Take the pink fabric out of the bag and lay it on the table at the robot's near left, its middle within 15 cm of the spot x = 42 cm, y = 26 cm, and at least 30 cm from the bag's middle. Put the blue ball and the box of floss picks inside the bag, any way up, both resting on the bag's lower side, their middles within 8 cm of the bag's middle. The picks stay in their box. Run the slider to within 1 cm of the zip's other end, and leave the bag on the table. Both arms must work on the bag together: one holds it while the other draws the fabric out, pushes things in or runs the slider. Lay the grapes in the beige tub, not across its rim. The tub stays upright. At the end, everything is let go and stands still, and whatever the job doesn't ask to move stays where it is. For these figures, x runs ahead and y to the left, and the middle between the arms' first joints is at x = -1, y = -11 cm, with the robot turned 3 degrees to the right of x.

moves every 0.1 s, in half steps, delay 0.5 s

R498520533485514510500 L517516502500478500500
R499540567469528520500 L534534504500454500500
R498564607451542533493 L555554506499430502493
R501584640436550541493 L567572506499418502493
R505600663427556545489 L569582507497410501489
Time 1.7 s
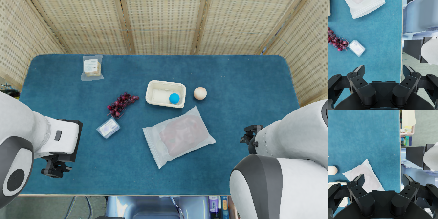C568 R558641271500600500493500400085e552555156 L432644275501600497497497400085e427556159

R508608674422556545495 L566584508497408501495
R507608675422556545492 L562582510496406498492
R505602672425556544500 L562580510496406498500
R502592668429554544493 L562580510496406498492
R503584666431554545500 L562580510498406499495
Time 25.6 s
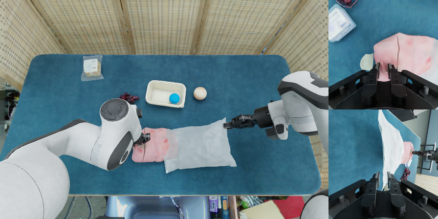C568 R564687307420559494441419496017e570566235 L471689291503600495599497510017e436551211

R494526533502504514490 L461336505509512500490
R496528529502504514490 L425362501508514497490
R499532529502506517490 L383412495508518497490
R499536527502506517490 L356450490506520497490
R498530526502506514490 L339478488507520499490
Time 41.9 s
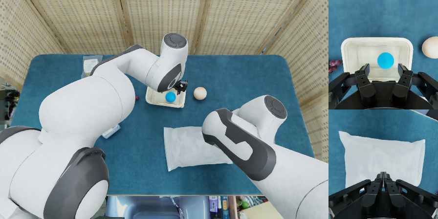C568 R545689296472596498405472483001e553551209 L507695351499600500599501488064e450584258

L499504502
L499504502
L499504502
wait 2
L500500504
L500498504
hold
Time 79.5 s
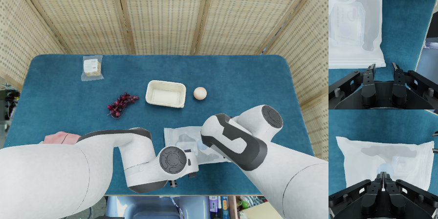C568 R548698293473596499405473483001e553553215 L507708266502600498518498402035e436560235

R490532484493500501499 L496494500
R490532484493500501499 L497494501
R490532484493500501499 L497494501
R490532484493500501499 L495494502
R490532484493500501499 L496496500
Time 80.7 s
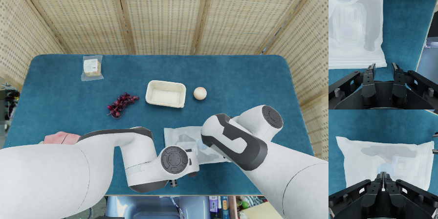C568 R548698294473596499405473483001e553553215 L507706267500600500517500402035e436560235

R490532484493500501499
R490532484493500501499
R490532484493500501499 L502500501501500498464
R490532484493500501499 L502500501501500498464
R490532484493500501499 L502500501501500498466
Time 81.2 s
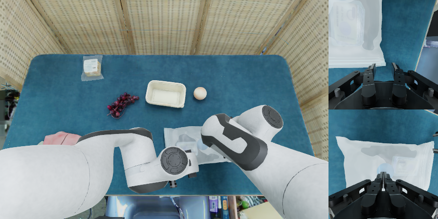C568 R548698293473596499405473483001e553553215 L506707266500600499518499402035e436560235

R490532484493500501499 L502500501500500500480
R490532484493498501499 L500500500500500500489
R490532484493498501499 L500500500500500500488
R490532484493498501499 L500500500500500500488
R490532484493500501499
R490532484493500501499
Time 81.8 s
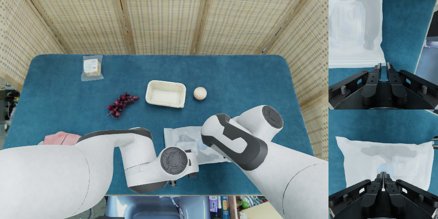C568 R548698293473596499405473483001e553553215 L506707267500600499518499402011e436560234

R490532484493500501499
R490532484493500501499
R490532484493500501499 L496500525
R490532484493500501499 L494498551
R490532484493500501499 L489496578
R490532484493500501499 L486496599
R490532484491500500499 L486496608
R492534485491498500499 L486500608
R493534483491500500499 L488504604493502501490
R493534483491500500499 L489506603493502501490
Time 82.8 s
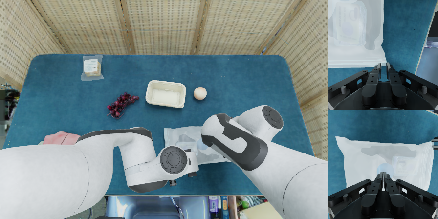C568 R548698294473596499405473483001e553553215 L506706269501600500518500402011e435560235

R493534483491500500499 L489506603493502501490e483538554
R493534483491500500499 L489506603494504499490e486538553
R493534483491500500499 L489506603494504499490
R493534483491500500499 L489508598493504501490
R493534483491500500499 L491508595492504503490
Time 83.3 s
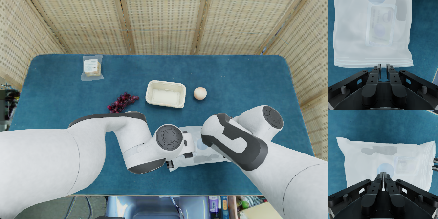C568 R547698294473596500405473483001e553553215 L503704286500600502519502402011e432562239

R495534484491500500499 L492508593492504503490
R495534484491500500499 L496510568493504501490
R495534484491500500499 L499512545493504501490
R495534484491500500499 L504512522493504501490
R496534482491500500499 L502510517493502501490
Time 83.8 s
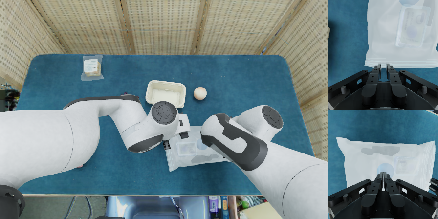C568 R547698294473596500405473482001e553553215 L500703303501600503519503402011e430566245

R498534483491500500499 L502510517493502501490
R498534483491500500499 L502510517493502501490
R498534483491500500499 L502510514496502500490
R498534483491500500499 L502508513
R498534483491500500499 L501506507
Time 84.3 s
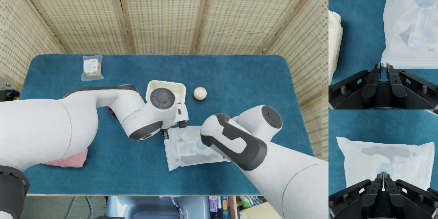C568 R547698294473596499405473482001e553553215 L500703310501600502519502402011e429570249

R498532483491500500499 L500502504
R498532483491500500499
R499532484491500500499
R499532484491500500499
R499532484491500500499 L500502496500500500514
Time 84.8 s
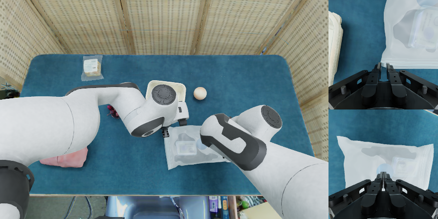C568 R547698294473596499405473482001e553553215 L500704312500600500517500401012e429571250

R499532484491500500499 L499502493
R499532484491500500499 L499502488500500500516
R499532484491500500499 L501502485500500500509
R499532484491500500499 L506502480
R499532484491500500499 L508500480
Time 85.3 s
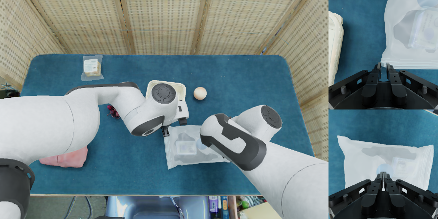C568 R547698294473596499405473482001e553553215 L500704312501600500517499402012e429571250

R499502484491500500499 L504470480
R499472484491500500499 L500440479
R503446490491500500514 L486406484500500500500
R505420498494500499500 L466380491
R511410513496502498519 L416398517502486505516
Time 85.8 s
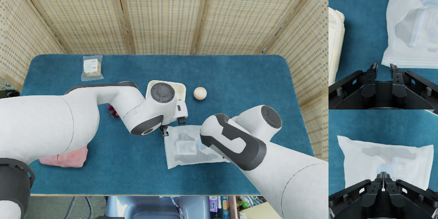C568 R547698294473596499405473482001e553553214 L499704313500600500518500402027e428571250

R517410520496502498506 L375430540503470508516
R520418526496502498521 L345468559501458507528
R524426528495502497517 L334494567499452506516e474486480
R526430532495502497531 L336506572498450504526e472500497
R527432535493502496518 L344506574498448504515
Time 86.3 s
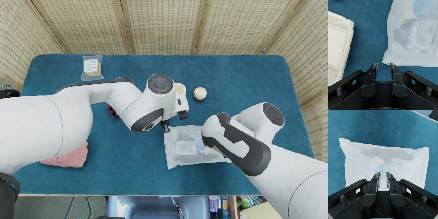C568 R546692293472596497406472482016e553552211 L499691315504600498522497402028e426567246

R529430535493502496531 L358504572498446504527
R529430535494502495518 L369504573497444501516
R529430535494502495531 L411526553496458500514
R528430533494502495518 L446546535496474498500
R523448521494502495515 L485544510496486498500
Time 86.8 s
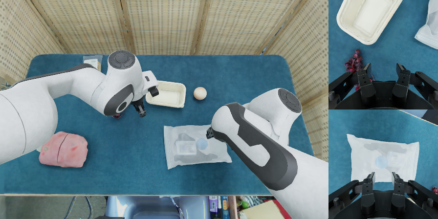C568 R549679298471596498406471482051e555550204 L467688332501600500550500414068e421564241

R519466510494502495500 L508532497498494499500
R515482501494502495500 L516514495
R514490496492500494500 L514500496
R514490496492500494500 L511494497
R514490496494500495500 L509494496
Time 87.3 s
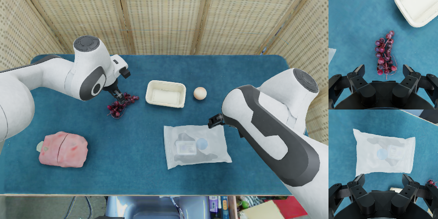C568 R552668305470595499406471482085e555550203 L446691343501600499570499428085e416568245

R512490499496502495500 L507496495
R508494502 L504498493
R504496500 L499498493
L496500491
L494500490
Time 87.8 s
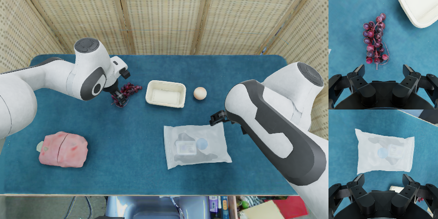C568 R553666305472596497406471482085e556550203 L447693344502600499571497429085e415570247

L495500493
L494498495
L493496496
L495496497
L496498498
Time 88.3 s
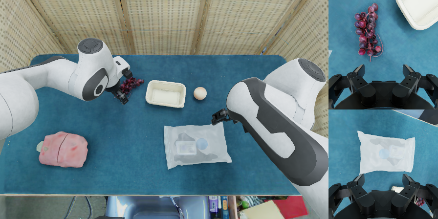C568 R554665305473596496405472483085e556550203 L449693344501600500570499429085e415570247

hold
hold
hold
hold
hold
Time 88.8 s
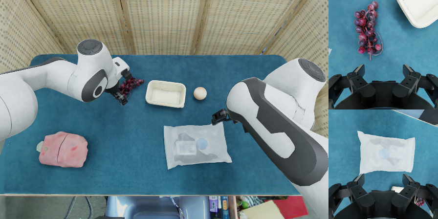C568 R554665305473596496405472483085e556550203 L448693343500600500571500429085e415569247

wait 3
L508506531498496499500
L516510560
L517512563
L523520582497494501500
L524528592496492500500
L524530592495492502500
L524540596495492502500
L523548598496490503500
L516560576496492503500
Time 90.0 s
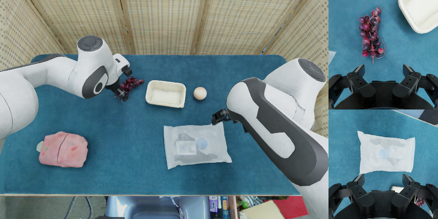C568 R554665305473596496405472483085e556550203 L449692348501600501572500430085e415572250

L511572553496496503500
L507558531496498503500
L503556520
L500546518
L501542519
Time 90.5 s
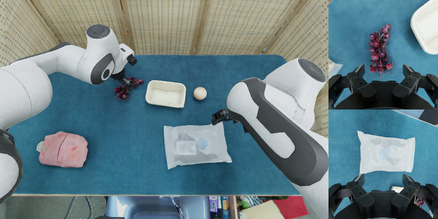C568 R554665305473596496405472483085e556550203 L453696362502600501575499434085e416582258

L502534517e524526519
L504534518e525526517
L504532518
L507530517
L508530515
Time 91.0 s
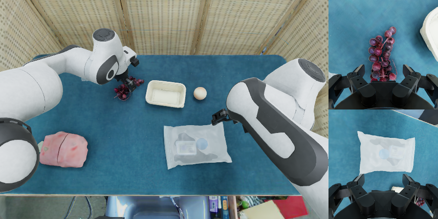C568 R554666305473596496405472483085e556550203 L453705364502600499575498434085e417589264

L507532517
L505532516
L505528516
L505522516
L505516516
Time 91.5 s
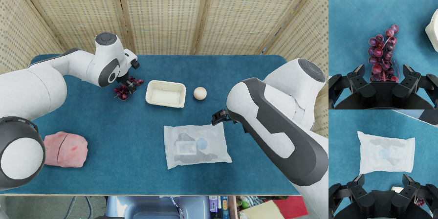C568 R554666305473596496405472483085e556550203 L453709364501600500575499434085e418591265

L505512516
L505512516
L506510514
L506510510
L504506505
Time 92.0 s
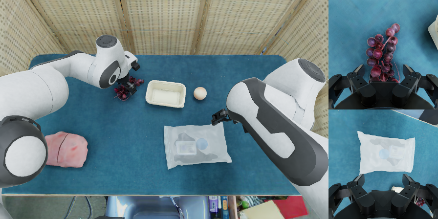C568 R554666305473596496405472483085e556550203 L453711364502600500575498434085e418592266

hold
L497498496
L496496495
L497494494
L498494495
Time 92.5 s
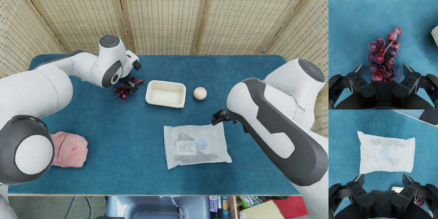C568 R554666305473596496405472483085e556550203 L454713367501600501575500434085e420594267

L501496494
L501496494
L501496494
L500496496
L500496496
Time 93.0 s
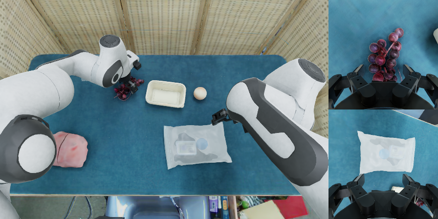C568 R554666305473596496405473483085e556550203 L454713367500600500575500434085e420595267

L500496496
L500496496
L500496496
L500498496
L500498496
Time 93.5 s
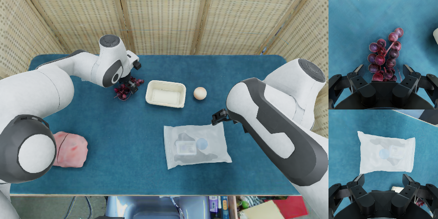C568 R554666305473596496405473483085e556550203 L454713367501600500576499435085e420595267

L500500496
L500500496
hold
hold
hold
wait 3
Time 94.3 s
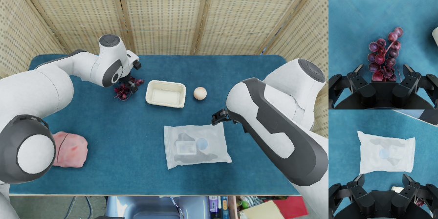C568 R554666305473596496405473483085e556550203 L454713366501600499576499435085e420594267

L502500501500500500460
L502500501500500500460
L500502500500500500460
L499502502500500500460
L499502502500500500460
L498506499499500502460
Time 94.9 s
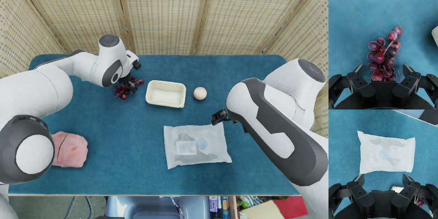C568 R554666305473596496405473483085e556550203 L454713366501600499576499435083e420594267

L495512497497500501460
L496512500499500502460
L496510500499500502461
L496510500
L496510500
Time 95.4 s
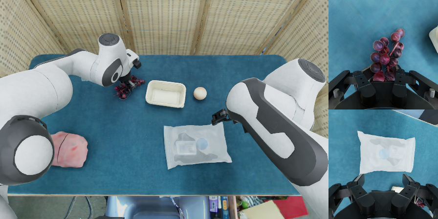C568 R554666305473596496405473483085e556550203 L455711366501600500576499435040e420593266

L496510500
L496510500
L496474500
L496440500
L503392499
L515348501
L557350491503528499490
L592372480503554499490
L631416465501574498490
L654456456501584498490
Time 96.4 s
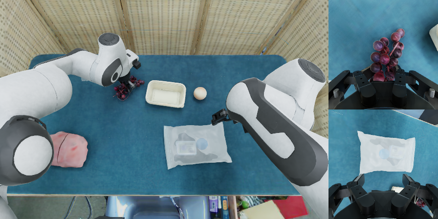C568 R554666305473596496405473483085e556550203 L453709365500600498576499435039e420591265

L662480454503588499490e554492497
L660486458504592502490e558500501
L651486466505592503490
L641484472508590502490
L606498488508566502490
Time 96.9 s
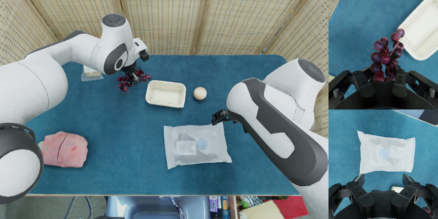C568 R554666305473596496405473483085e556550203 L469689362502600498552497414039e424584261

L576514501506542501490
L540514514505520503490
L519506524504510500490
L508496527506504501490
L507488526506502501490
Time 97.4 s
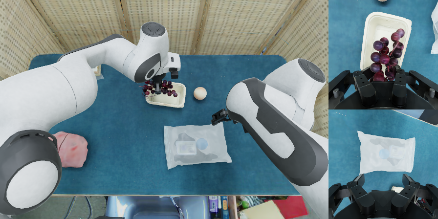C568 R554666305473596496405473483085e556550203 L498689352501600497497497400039e432584261

L508484524508502502490
L506482523506502501490
L509486518
L511492510
L507498504
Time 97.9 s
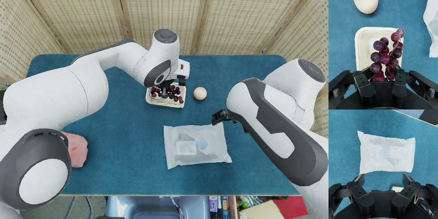C568 R554666305473596496405473483085e556550203 L502693351501600496489496401039e435587263

L504504500
L501504498
hold
hold
hold
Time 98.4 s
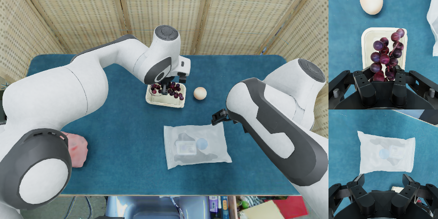C568 R554666305473596496405473483085e556550203 L503690354501600499488499401039e435587263

hold
hold
hold
hold
L492508503501494516490
